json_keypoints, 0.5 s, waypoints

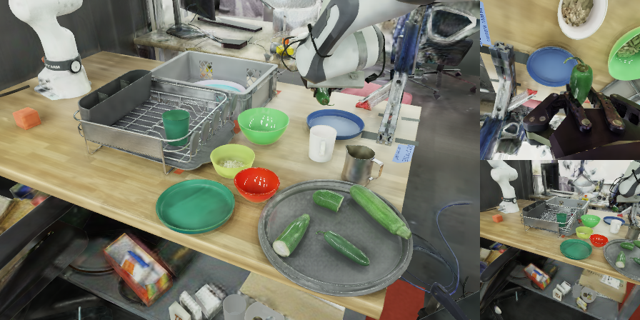R 781 -252 154, 41 -24 -88, 49 87 -1, 35. Camera -47 369 602, 76 -33 -56, -40 -92 0
{"arm": {"points": [731.4, -222.9, 259.0, 767.1, -275.8, 153.7, 794.4, -227.8, 153.3]}}

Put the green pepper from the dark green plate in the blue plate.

{"arm": {"points": [767.8, -287.6, 159.2, 814.7, -322.5, 53.9, 823.8, -304.2, 53.8]}}
